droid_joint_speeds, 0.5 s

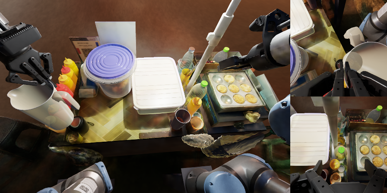R joints -71 -55 -112 -76 81 14, 379 -356 413, 48 0 -88, 2 -100 1, 88. L joints -66 -78 -87 -125 81 139, 340 260 406, -23 -27 -93, -90 43 10, 6. Camera 77 -6 758, 50 -7 -86, -8 -100 4

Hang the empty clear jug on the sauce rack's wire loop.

[0.00, 0.00, 0.00, 0.00, 0.00, 0.00, 0.00, 0.77, -0.30, 0.19, 0.12, 0.20, 0.63, 1.00]
